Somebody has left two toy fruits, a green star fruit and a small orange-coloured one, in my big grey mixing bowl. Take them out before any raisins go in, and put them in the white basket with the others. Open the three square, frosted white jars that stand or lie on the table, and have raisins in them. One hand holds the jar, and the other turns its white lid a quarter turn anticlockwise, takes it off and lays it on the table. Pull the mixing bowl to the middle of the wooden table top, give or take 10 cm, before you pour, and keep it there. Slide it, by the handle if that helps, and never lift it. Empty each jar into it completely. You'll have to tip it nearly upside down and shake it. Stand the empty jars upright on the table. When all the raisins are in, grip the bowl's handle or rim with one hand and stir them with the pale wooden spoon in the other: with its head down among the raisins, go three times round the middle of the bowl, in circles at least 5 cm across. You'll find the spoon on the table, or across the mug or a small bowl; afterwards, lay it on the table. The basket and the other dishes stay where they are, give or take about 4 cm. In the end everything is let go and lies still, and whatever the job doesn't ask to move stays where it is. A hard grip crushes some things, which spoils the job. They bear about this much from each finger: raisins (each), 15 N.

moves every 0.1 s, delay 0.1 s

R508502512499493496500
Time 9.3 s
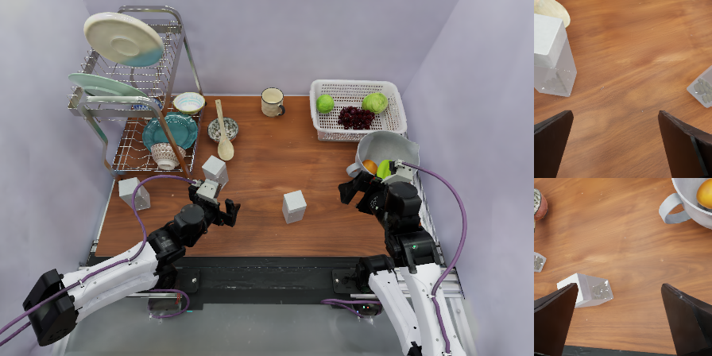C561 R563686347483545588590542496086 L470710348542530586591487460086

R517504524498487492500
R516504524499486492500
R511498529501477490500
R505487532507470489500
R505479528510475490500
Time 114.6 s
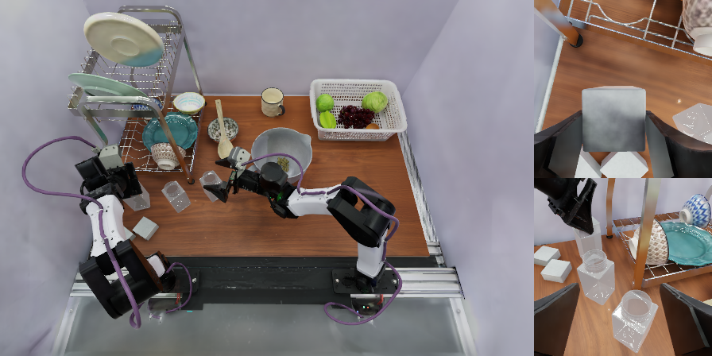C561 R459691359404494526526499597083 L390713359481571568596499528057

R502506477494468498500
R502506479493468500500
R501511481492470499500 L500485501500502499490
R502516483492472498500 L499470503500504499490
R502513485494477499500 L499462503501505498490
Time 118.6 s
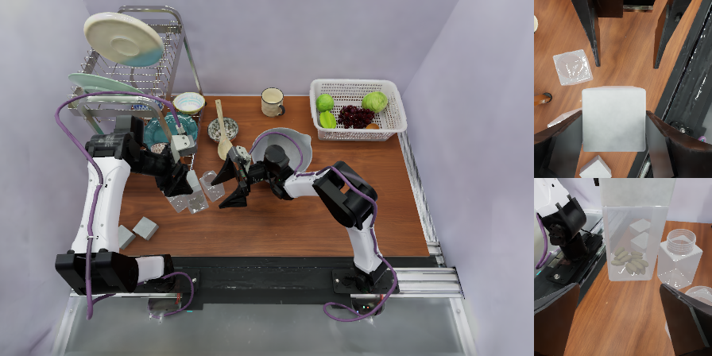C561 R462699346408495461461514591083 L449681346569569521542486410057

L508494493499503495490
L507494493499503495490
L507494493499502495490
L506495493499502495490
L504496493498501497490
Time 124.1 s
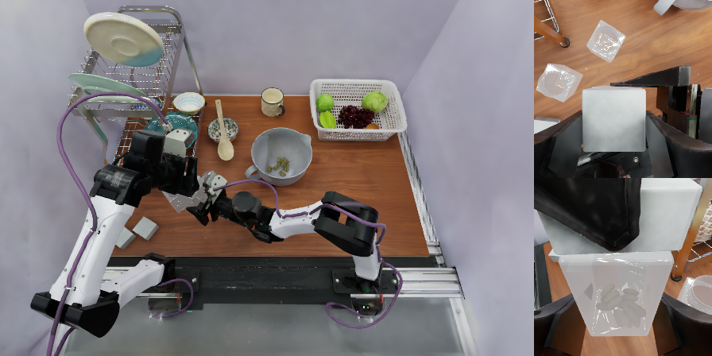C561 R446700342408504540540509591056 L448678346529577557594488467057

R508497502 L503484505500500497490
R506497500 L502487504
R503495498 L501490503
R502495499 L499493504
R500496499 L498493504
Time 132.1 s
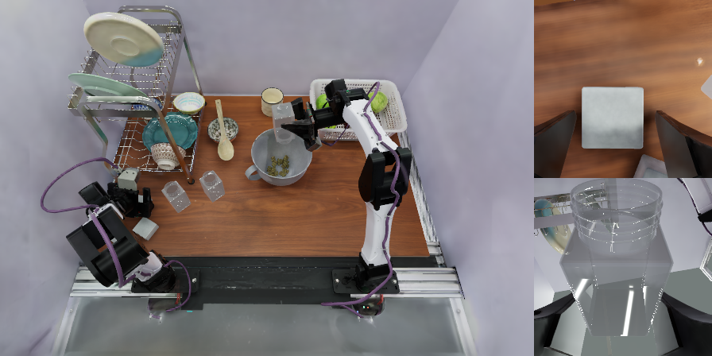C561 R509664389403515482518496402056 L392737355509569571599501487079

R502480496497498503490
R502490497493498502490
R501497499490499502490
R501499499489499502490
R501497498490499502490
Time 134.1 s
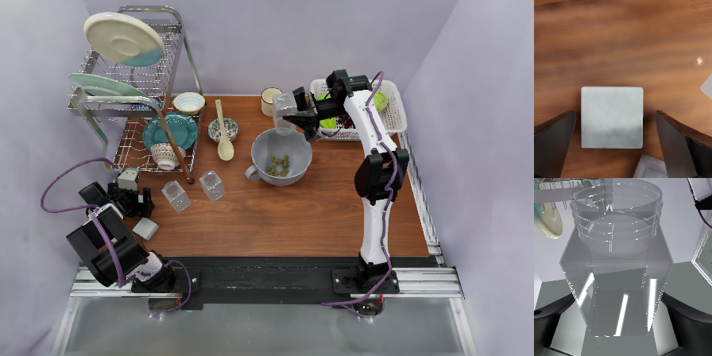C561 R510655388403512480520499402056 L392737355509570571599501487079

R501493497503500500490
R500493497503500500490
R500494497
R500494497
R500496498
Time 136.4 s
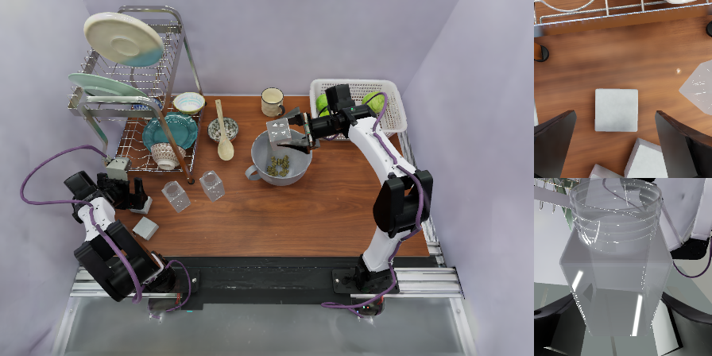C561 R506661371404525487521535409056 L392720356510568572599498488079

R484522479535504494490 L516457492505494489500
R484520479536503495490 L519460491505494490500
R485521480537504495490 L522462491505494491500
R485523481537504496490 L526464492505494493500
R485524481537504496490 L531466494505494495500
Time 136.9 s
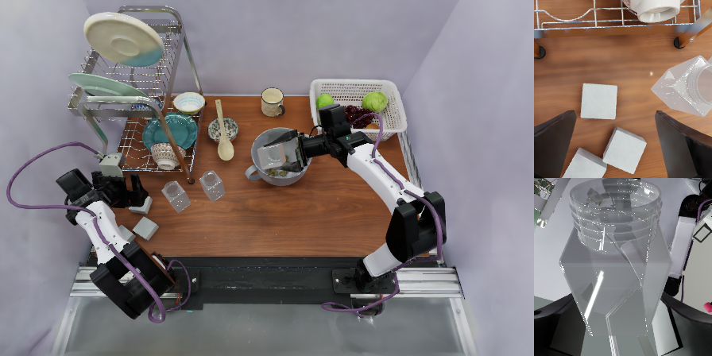C561 R501670358406533497524561425056 L398708352511565575599491493079

R484522482537504497490 L535469497504495498500
R483521484538505498490 L534474498503494500500
R483521485538506498490 L532480499501492502500
R483520486538506499490 L529484500500490503500
R482518488538507499490 L527488502500488505500
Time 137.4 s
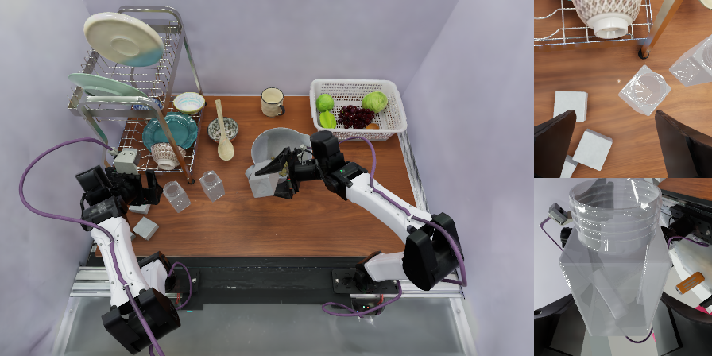C561 R496680344407537507529582451056 L414698351512560579599493490079

R481517490539507500490 L523490504500486506500
R480516491539507500490 L520490508501485507500
R480515493539508501490 L517489512502483508500
R479514496538508502490 L515486517504483509500
R478512498538509503490 L514482523506482509500
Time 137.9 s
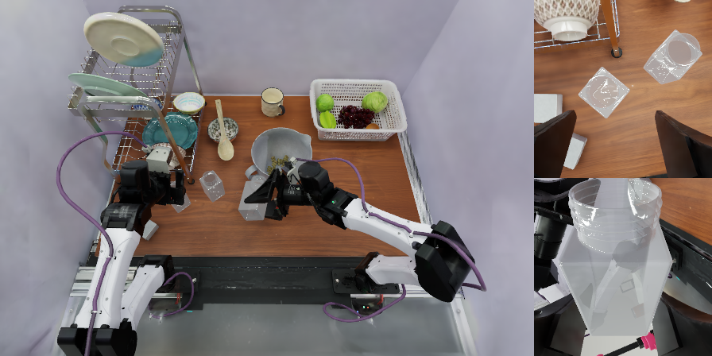C561 R489690332408536517533593483056 L431698351508565576599502487079

R477509501539509503490 L513477528508482509500
R475509503538509503490 L514473532510482508500
R473511505538509503490 L515472534511483507500
R473512507537509503490 L517474536511484506500
R472510509537509504490 L517474537511486504500
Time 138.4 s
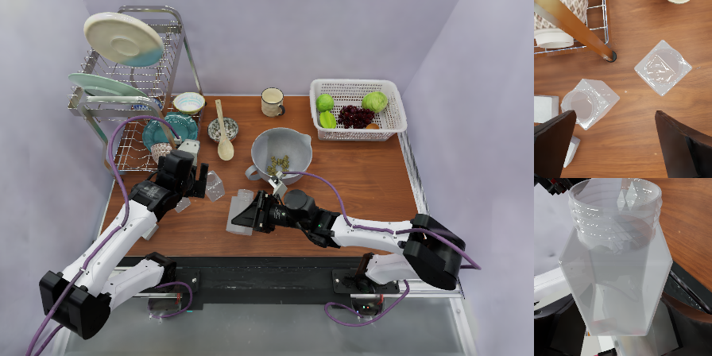C561 R480700324408530527535592519056 L441699358494569572598517493079

R471506511537509505490 L518476538510487503500
R469503513537508505490 L518479539509487502500
R468501515537507505490 L519480540509488502500
R465496518537506506490 L517483541508489500462
R461489521537505508490 L515485541507489500462
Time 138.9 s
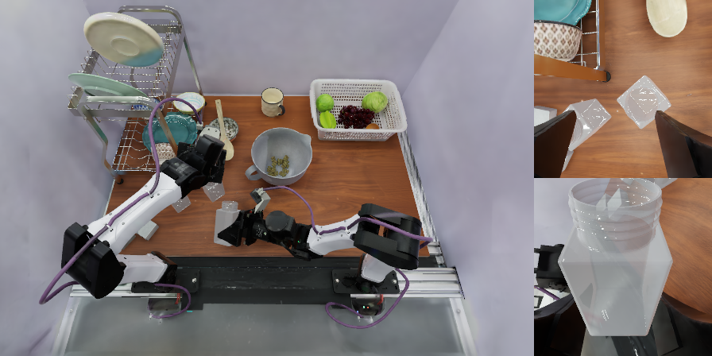C561 R469713323409524534540577551056 L450699369483569571597525499074

R458484523537503509490 L514486542506489498473
R459486523536502508490 L513488543506489498500
R460489525535501506490 L510492542504490497500
R461492525535499505490 L507494541503490496500
R463495524534498504490 L503496541502490495500
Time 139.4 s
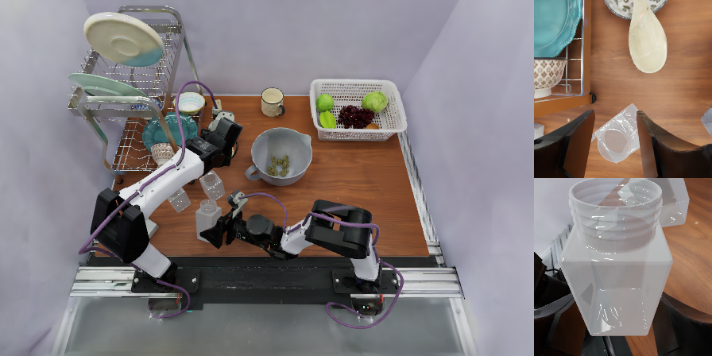C561 R453718328408512537537553577056 L459700383480570569597525503041

R465498523534496504490 L501498541501490494500
R470502523533494503490 L500500539500491493500
R474505524532493503490 L501502538499492492500
R481509520532491503490 L500504538498492491500
R485513514531490504490 L499505540498491489500
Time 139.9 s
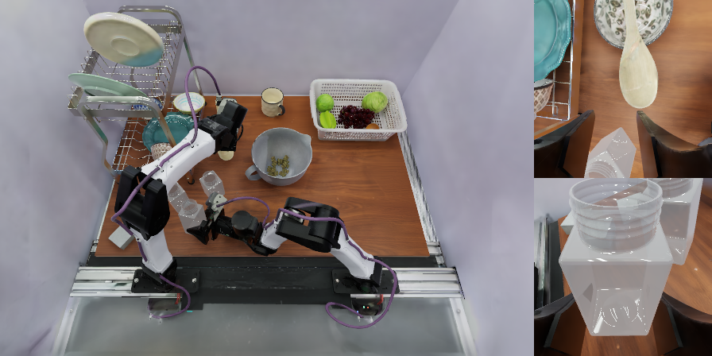C561 R440726335404504529529522593056 L461704397478573565597521509041

R492511507524493505490 L497507540497492489500
R496506503517496506490 L496508539497492489500
R498501502511499507490 L495508537497492489500
R499504503506501506490 L496507534497493489500
R500504504504502505490 L496503525498494491500
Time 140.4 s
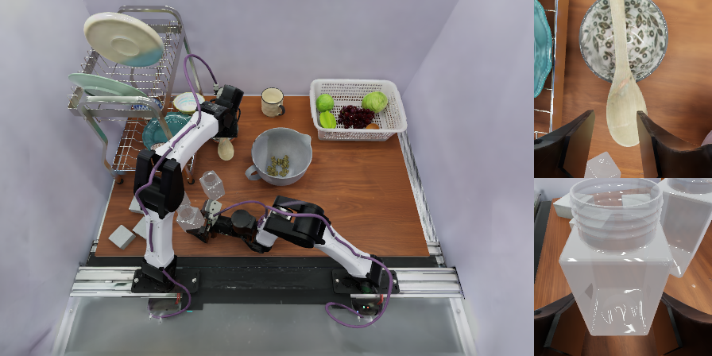C561 R437732336402498519519502598056 L461710411482579558598512514041

R501503505502502504490 L495501521499494492500
R502503504502503502490 L495499518499495493500
R502503505501503502490 L495498520500494494500
R502503505501503502490 L494497516501495495500
R502503505501503502490 L492498513501495496500
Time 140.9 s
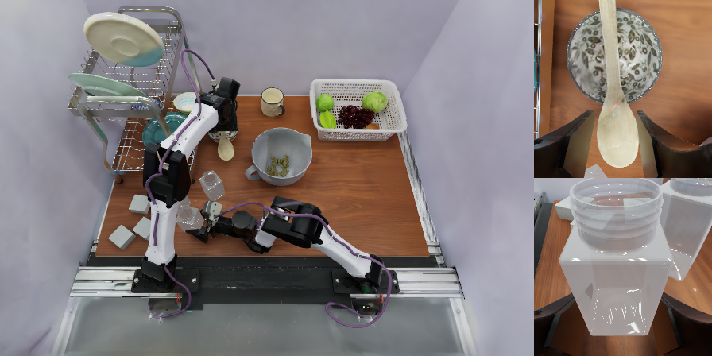C561 R437732336402496518518501598056 L461714418487583554599505515041

R502503505501503502490 L492497511501495496500
R502503504 L493495514502495496500
R502502503 L493496516502494496500
R502502503 L492497515501494496500
R502502503 L492496514501494496500
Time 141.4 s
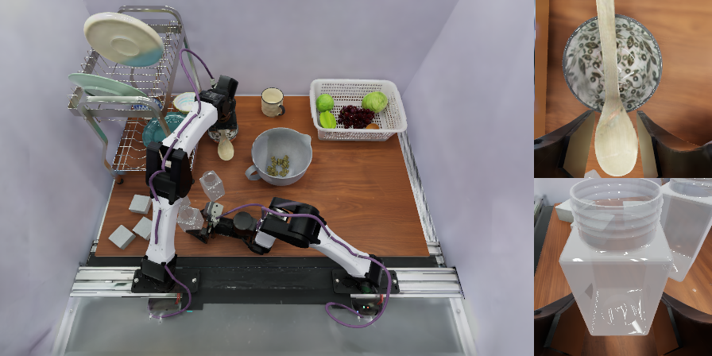C561 R437733336402493519519500598056 L461716421489584552599503516041

R501502503 L492495511502495497500
R501502502 L492493508502495498500
R501502501 L493492507502495498500
R501502500 L493491507503495498500
R501502500 L494492508503495498500
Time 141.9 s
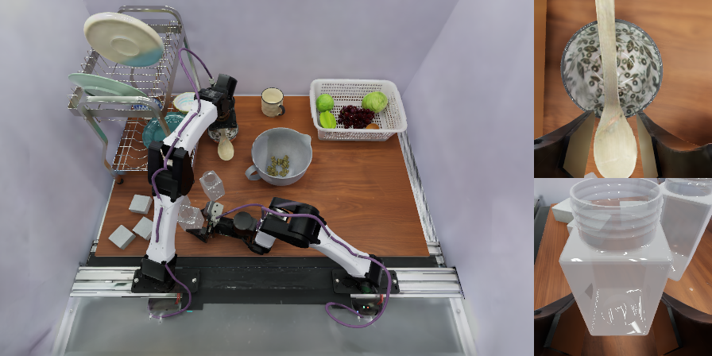C561 R437733337402493520520500598056 L461716422490585551599501517041

R501502500 L493492507503495498500
R501502500499500499529 L494492507503496499500
R501502500499500499528 L495494506502497499500
R501502500499500499527 L497496503
hold
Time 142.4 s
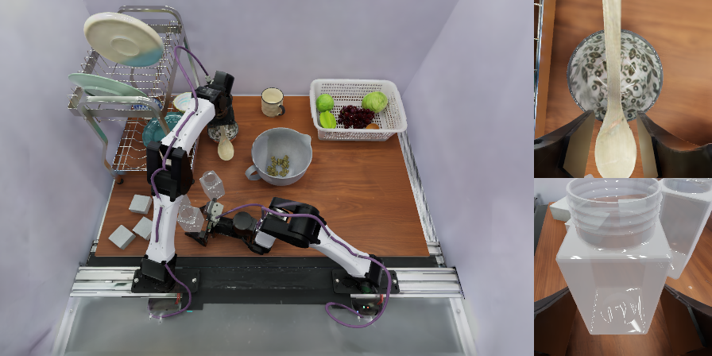C561 R437733338402494521521500598082 L459714424490584553598499521041

R500499499 L500503499
R500498498 L500503499
R500498498 L500503499
R500498498
R500498498
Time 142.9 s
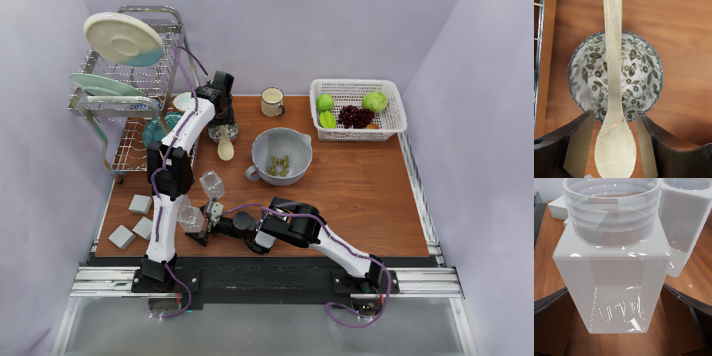C561 R437734338402494521521500598083 L459715424490585552598499521041

R500498499
R500498499
R500497499
R499497499
R499497499
R499497499
R499497499
R499497500
R499497500
R499497500
R499497500
R499497500
R499497500
R499497500
R499497500
R499497500
R499497500
R500498500 L500498501
R500498500 L500498501
R500498500 L500498501
L500498501
hold
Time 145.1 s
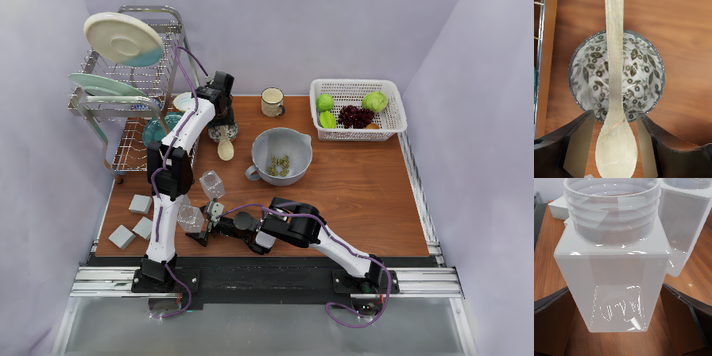C561 R438734338402494521521501598083 L459715424489585552598499521041

hold
R501486500 L499511505
R502473500 L497524509
R503462500 L497530509
R503455500 L497533509
R505465499500499498500 L496530509
R509482498499498494500 L496528509
R520498495497497490500 L496522507
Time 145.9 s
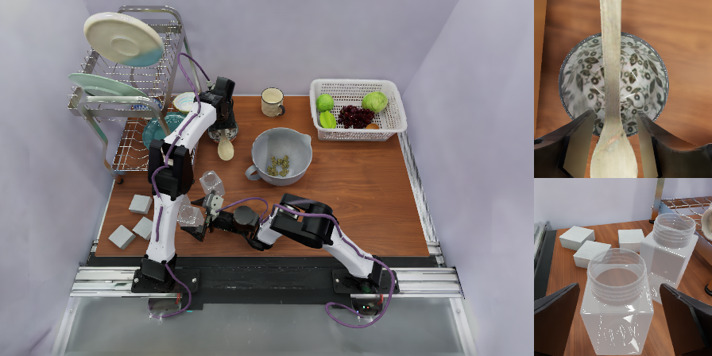C561 R438717337403488521521500598083 L459722426489584553598499521041

R529503494496496488500 L496517505
R536499494496496490500 L496513504
R536491495496496492500 L496513502
R535488497495496494500 L496513501
R535488498494496494500 L496513501
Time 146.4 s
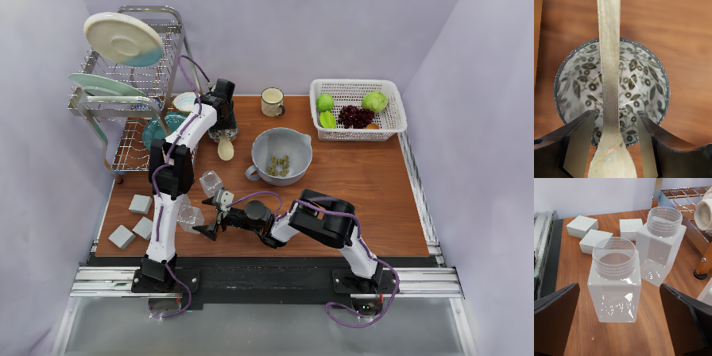C561 R449713337402497518518501598083 L459724427490583554598498521041

R534489501492496494500 L496511501
R534490502491496493500 L497509500
R533489506490495493500 L500504500499500499460
R533488509488495493500 L502500500500501499460
R533488512487495493500 L503498500500501499472
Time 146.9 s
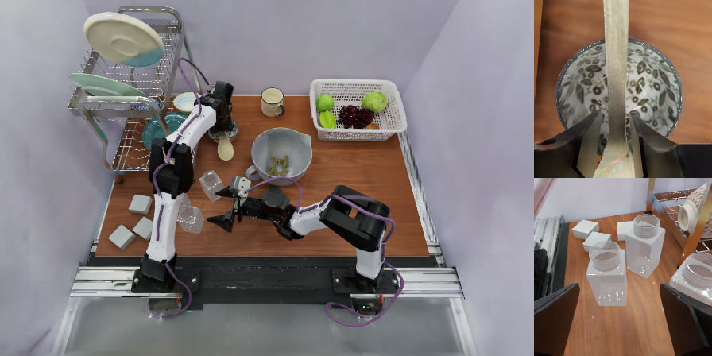C561 R461703340401498517517506598083 L457727427488584552598500522025

R526497507487495493500 L503498500500501499477
R524499508486494493500 L502499500500500499477
R522499510484494493500 L502498500500500499477
R524493517482494494500 L502498500
R518487515485495497500 L502499500
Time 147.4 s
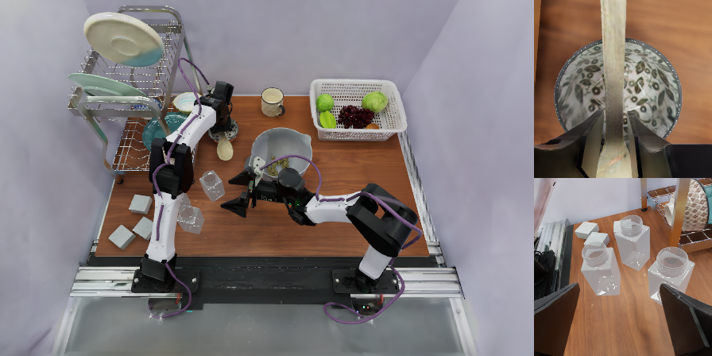C561 R471696348401503515515518597083 L457727427489584552598499521023

R515481517485494499500 L502498500
R514482517484493500500 L502498500
R517481523481493500500
R514485520484495500500
R514489519482494500500
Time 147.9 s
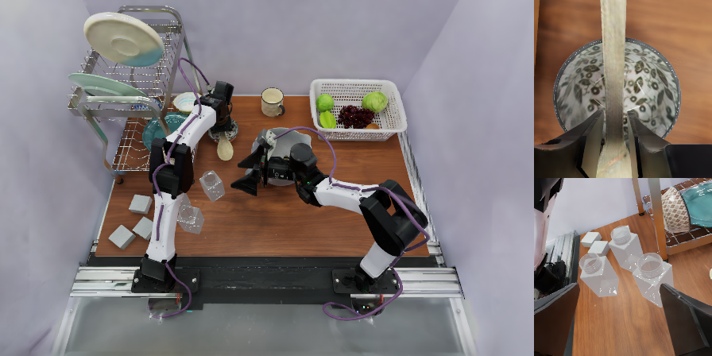C561 R478686360401501513512532594083 L458727427490585552598499521023

R513495520479493500500
R514496524477492500500
R514500524479494500461 L501484501501500500490
R510503516481494499461 L502470502501500499490
R506505507483494499472 L503462503
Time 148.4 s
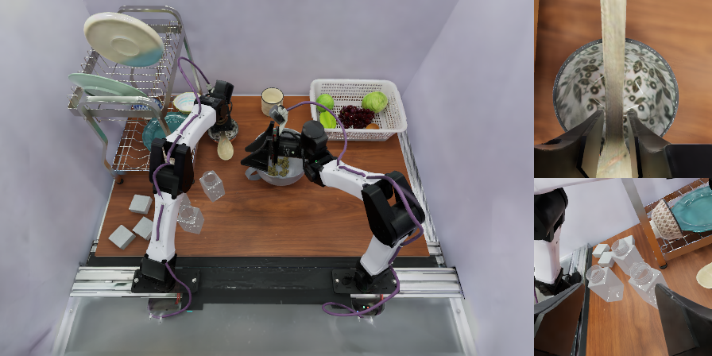C561 R484679371400498509507548588060 L458725427490585553598498521023

R505504508485495500500 L509460493503501495490
R507504512485496500500 L514467480502502493490
R508503515486497501500 L517471468500503490490
R506502513489497501500 L516464475504503490490
R509500516488497502500 L522450478509504487490
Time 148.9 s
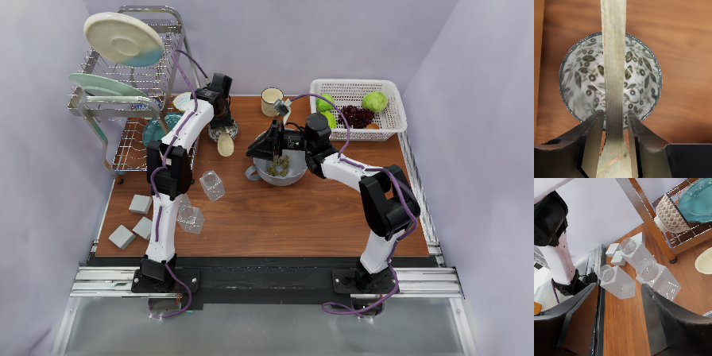C561 R487679375400498506503561579045 L460717424495585552598493520023

R512498520486496503500 L525448478512504485490
R515497526483496505500 L528450475512505483490
R512500521486497503500 L524459483511504486490
R515501521483496505500 L526459484512505483490
R517499523481494506500 L527461482513505481490
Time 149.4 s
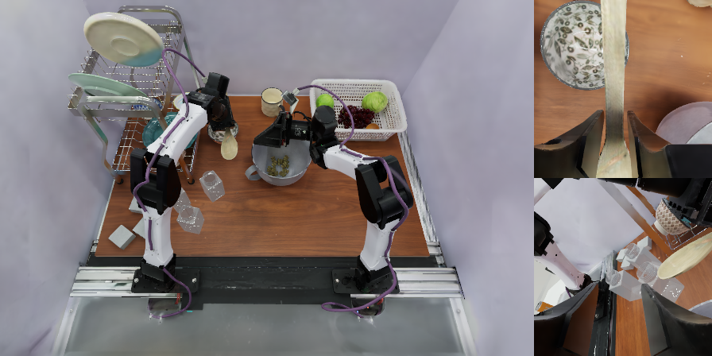C561 R492678383400493505498572570045 L467704415509581558597479515023

R516498522483495506500 L523468481511505482490
R518500524482496505500 L526462480514507479490
R517500519482495505500 L529457482517508476490
R514497518484495506500 L529461478517509473490
R515501519485496505500 L530460478518510472490
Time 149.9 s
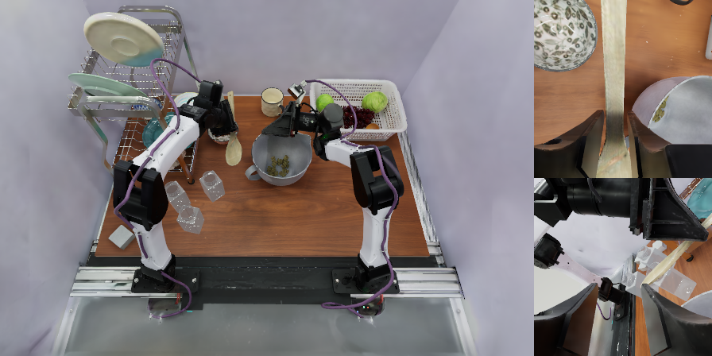C561 R498676391401486502490583555045 L473698406527573563591460507023

R510503512488497503500 L530460480519511471490
R506502507492498502500 L528461482520512470490
R501501503495499501500 L526464482519513470490
R500502503496499500500 L525464482519514470490
R499505505496500500500 L522464483519514470490
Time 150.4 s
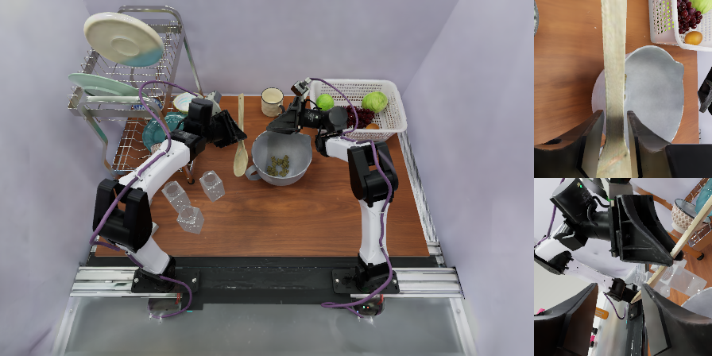C561 R501676394402482500485587547045 L481694396553553566575435492023

R499506506496500499500 L518463483519514470490
R499506506497501499500 L517463481519514469490
R499506504 L516463479519515470490
R499504503 L512464483517512477490
R500503503 L510463484516512479490
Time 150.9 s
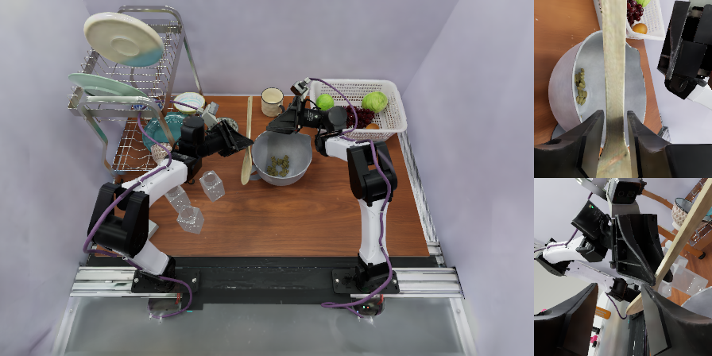C561 R501676395402483500485588545045 L487692390574527562550417476023

R500503502 L508467485514511481490
R500502502 L507477483511511482490
L505486485508509486490
L504490486507509488490
L502489486506508489490
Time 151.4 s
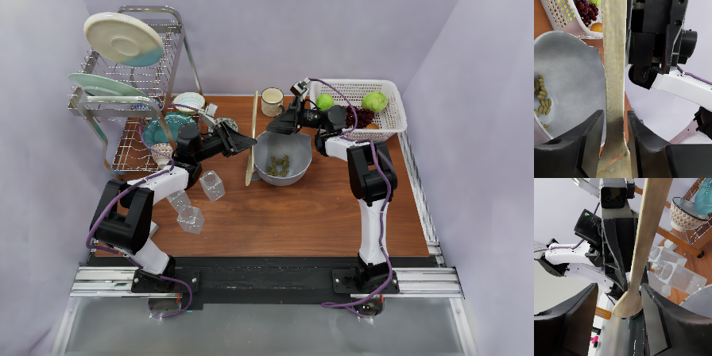C561 R501677395401483501485589544045 L491685386583506555530412464023

L502490485506508489490
L501492484505508490490
L500493486505506491490
L499493489505504494490
L498494492505503496490
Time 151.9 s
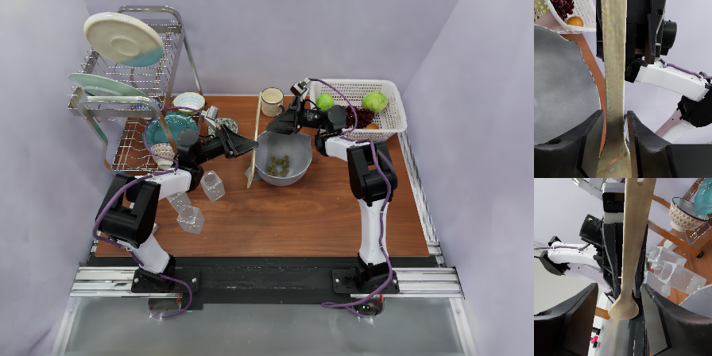C561 R501677395401484501485589544045 L492684383587496548518410460023

L497495493504502497490
L497498494503501498490
L497499495
L497500496
L497499498
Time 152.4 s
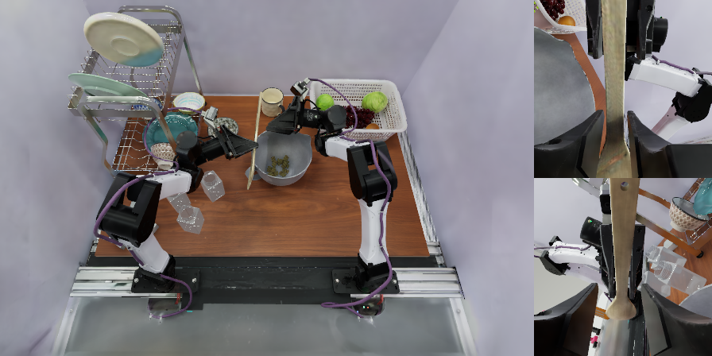C561 R501677395401483501485589544045 L492683382588492546515411458023

L498498499
hold
hold
hold
hold
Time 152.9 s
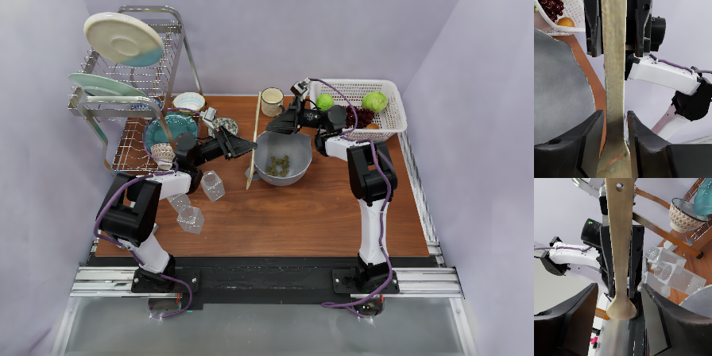C561 R501677395401483501486589544045 L492682381588491546514411456023

R489498500500500500513
R478497501500500499513
R473496501500500499510
R472494501
R474493500
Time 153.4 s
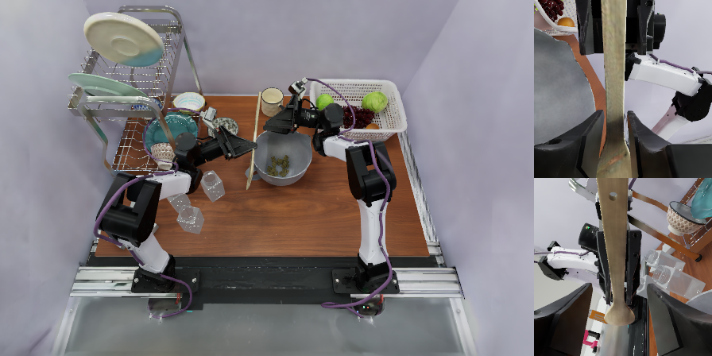C561 R497677396401484503486589544057 L492683381588491546514411456023

R479494502
R485496502
R490497501
R493498500
R494497499
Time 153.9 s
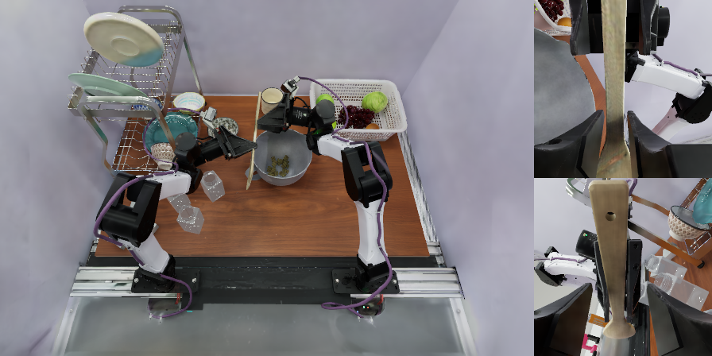C561 R492676397401484503487589543057 L492682381588491546514411456023

R494496498
R494495497
R495495497
R496497497
R499498498501500499460
